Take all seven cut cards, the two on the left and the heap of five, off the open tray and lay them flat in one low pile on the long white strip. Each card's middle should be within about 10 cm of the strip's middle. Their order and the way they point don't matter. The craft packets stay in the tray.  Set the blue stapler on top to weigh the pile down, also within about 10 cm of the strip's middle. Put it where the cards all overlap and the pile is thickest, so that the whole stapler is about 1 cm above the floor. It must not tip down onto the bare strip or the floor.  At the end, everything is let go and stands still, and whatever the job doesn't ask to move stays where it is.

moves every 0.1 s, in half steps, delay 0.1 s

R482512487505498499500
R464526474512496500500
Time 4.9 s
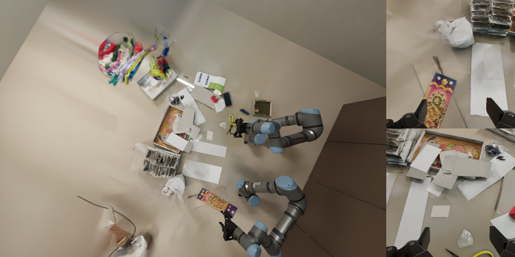C587 R575754266452587505511501599088 L547755087453588508515499599088

R434550451522490499500
R408568432531486499500
R387586412539484500500
R372598399544480500500
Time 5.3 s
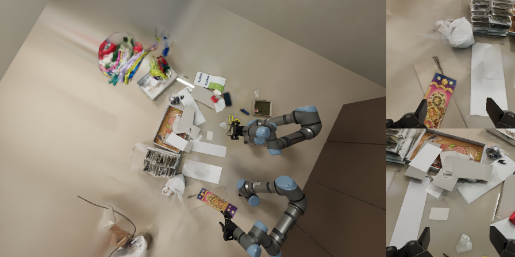C587 R568759261452587510508493599088 L547755087453588508515499599088

R365606387548480501500
R363612382551478500500
R363616377553478501500
R367620375556476500500
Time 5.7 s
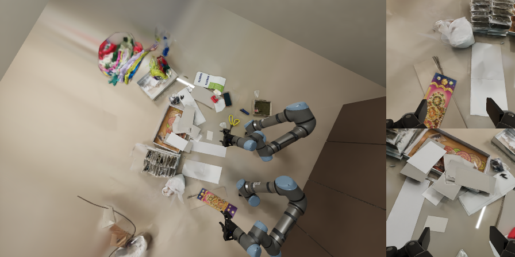C587 R552771249451584523500474597088 L547755087453588508515499599088

R370622374556476500500
R373624374556476500500
R374626372557474499500
R375626373558474500500
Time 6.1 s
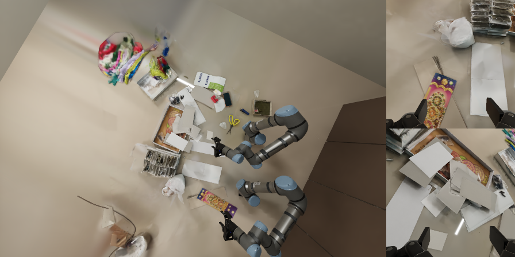C587 R536786234448577536491452588088 L547755087453588508515499599088

R375626373558474500500
R375624370557474501500
R375624370557476501500
R373626369556476500500
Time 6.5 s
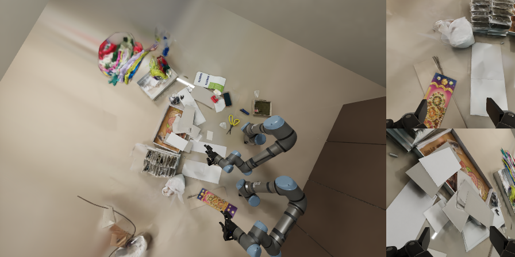C587 R521801219444567548482433572088 L547755087453588508515499599088

R385616381551478500484
R395606391547480500484
R405596405544482500467
R414590414539482500467
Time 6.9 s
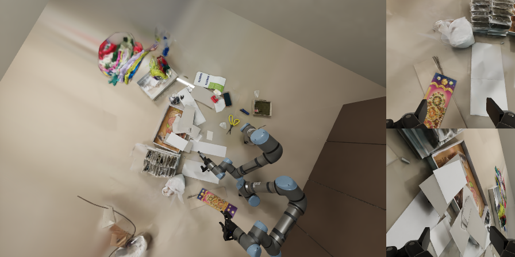C587 R507815205439556556476419554084 L547755087453588508515499599088

R419596433538484499466
R424602448535484500475
R430614477531486499482
R436622499526488499492
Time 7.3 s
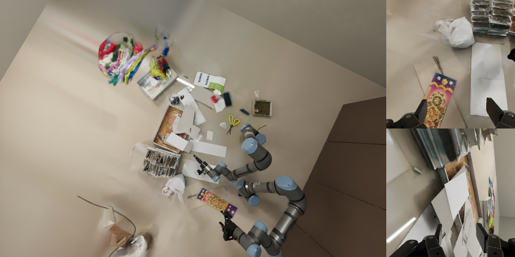C587 R497826196435546560473412538052 L547755087453588508515499599088

R447614515521492501495
R456602523516494500500
R470572519512496500500
R480546514507498500500
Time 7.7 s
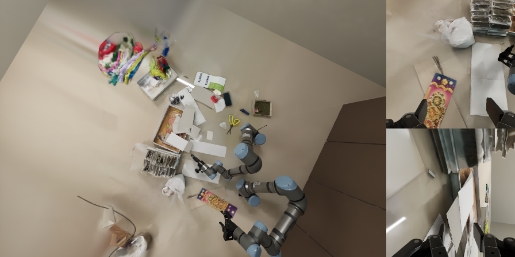C587 R490840197432541561471409529046 L547755087453588508515499599088

R489526507
R494512503
R496506502
hold
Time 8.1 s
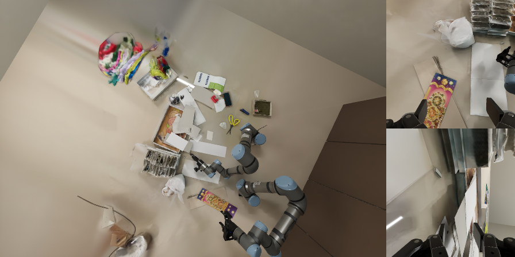C587 R488844198432539562470408526046 L547755087453588508515499599088

hold
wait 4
R490510508
R478520517
R465526528500500500495
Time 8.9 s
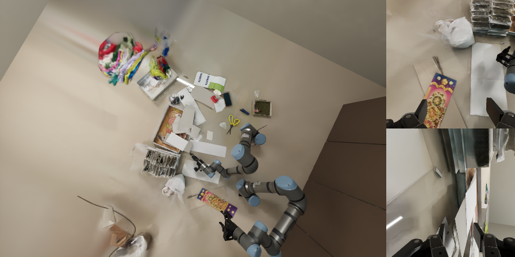C587 R488845199432539562471408526046 L547755087453588508515499599088

R458528536500500500495
R452524541500500500491
R450518545500498500491
R450514545500498500489
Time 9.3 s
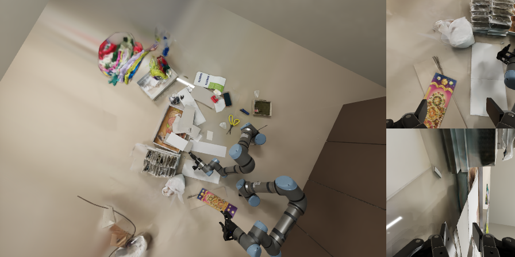C587 R483847202432539562471408526042 L547755087453588508515499599088

R450512545500500500492
R462506533502500501481
R474502524502500501483
R485490514502500504482
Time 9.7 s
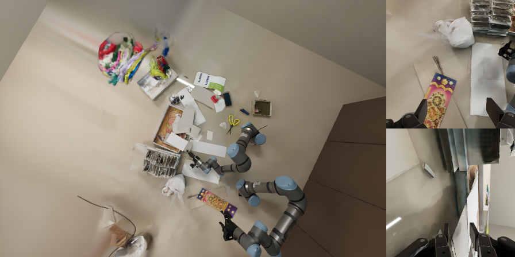C587 R477849207432539562471408526033 L547755087453588508515499599088

R493478508504500505484
R495464504505500508487
R496454502507500509493
R495442504508500510490
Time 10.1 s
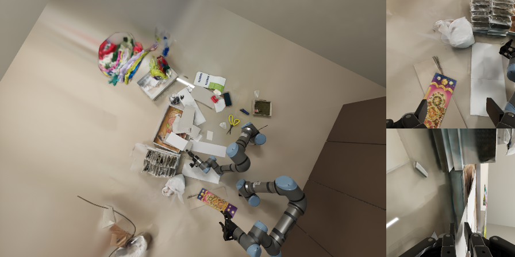C587 R476847209431537562473407524017 L547755087453588508515499599088

R494434503510500511492
R492430505512500512487
R492428505511500513489
R492422505509500512489
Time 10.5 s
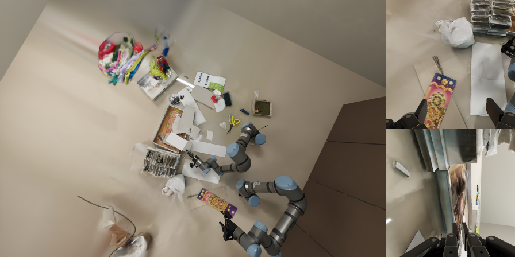C587 R475840210430531564476405521010 L547755087453588508515499599088

R494418503507500509492
R495416501504500505495
R498416499
R498436499
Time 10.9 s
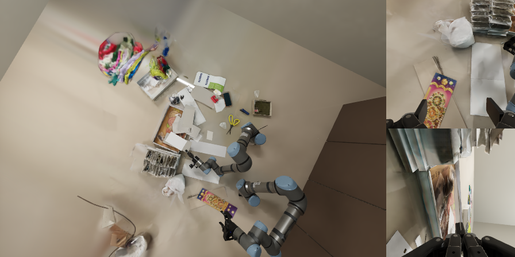C587 R474831210429526565480404518002 L547755087453588508515499599088

R500456500
R500474500
R500486500
R500490500
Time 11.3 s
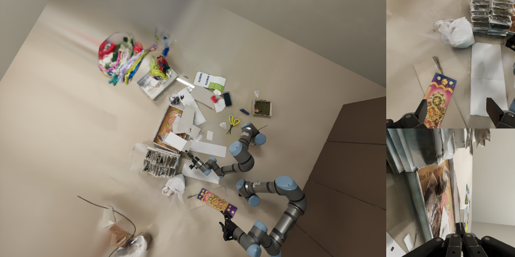C587 R474825210429526565480403517002 L547755087453588508515499599088

R500494500
R500496500
hold
hold
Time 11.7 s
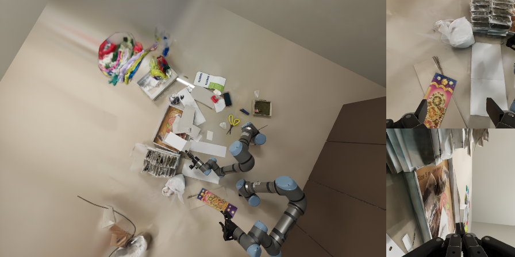C587 R474824210429526565480403517002 L547755087453588508515499599088

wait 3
R524486495
R547472491500498500498
R590460488
R626452487500494500498
R658466491500492500498
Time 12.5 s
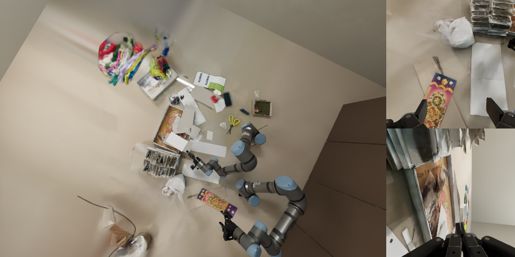C587 R479821210428526565480403517002 L547755087453588508515499599088

R680480498500490500498
R692494497500490500498
R699504497500490500498
R702508489500490500498
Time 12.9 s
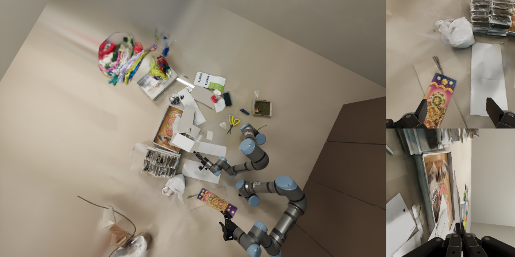C587 R499818208426526562480404517002 L547755087453588508515499599088

R704510481500488500498
R703512471502488501498
R702512461500488500498
R699512450502488501498
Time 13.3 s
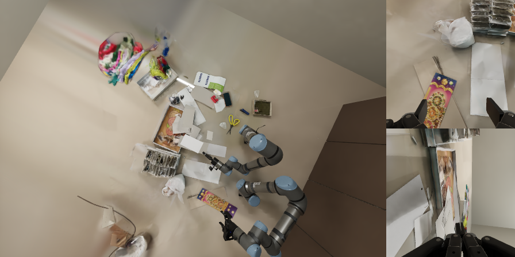C587 R524819205423526559479404516002 L547755087453588508515499599088

R697510442501490503498
R683520441501490503498
R671530443501492503498
R642554456502494501498
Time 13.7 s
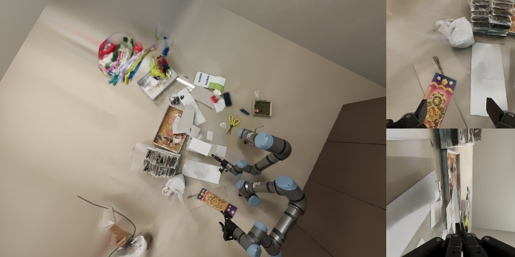C587 R547821198421526555478404515002 L547755087453588508515499599088

R617576467
R587584479
R564584487
R542576492498498499514
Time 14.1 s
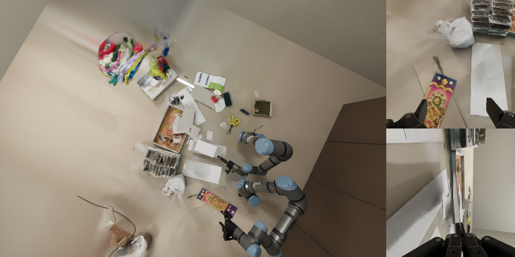C587 R562829193419526553478403514002 L547755087453588508515499599088

R526566495498498496500
R518560497495498492509
R514556496493500489509
R511554497491500488506
